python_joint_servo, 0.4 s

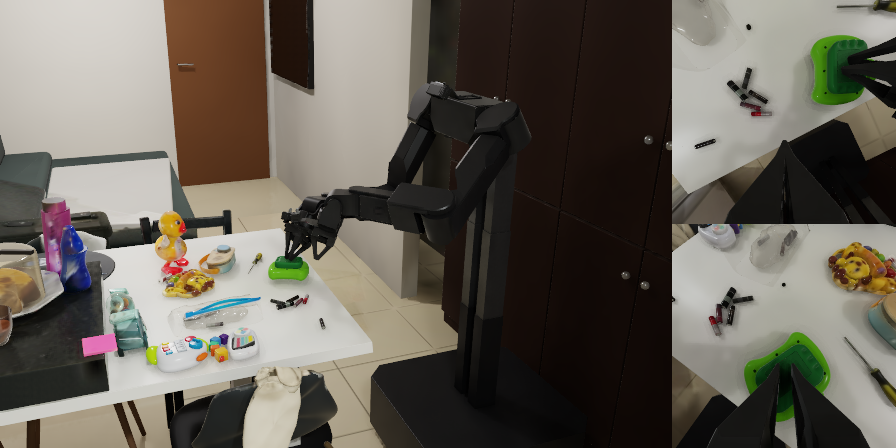R joints -28 2 22 -76 -14 9 58, 554 -31 71, 59 35 -73, 50 -87 -1, 14. L joints 60 -29 -76 89 65 28 -69, 512 104 118, 27 -15 -95, -48 -88 0, 0. Camera 1034 1684 820, -32 -88 -34, -94 34 0
right.servo_j([-0.483, 0.027, 0.385, -1.328, -0.242, 0.148, 1.011])
right.gripper.move(0.014)
left.servo_j([1.041, -0.506, -1.327, 1.548, 1.132, 0.494, -1.209])
left.gripper.move(0.000)

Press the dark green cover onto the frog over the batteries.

right.servo_j([-0.452, 0.067, 0.358, -1.503, -0.280, 0.150, 1.174])
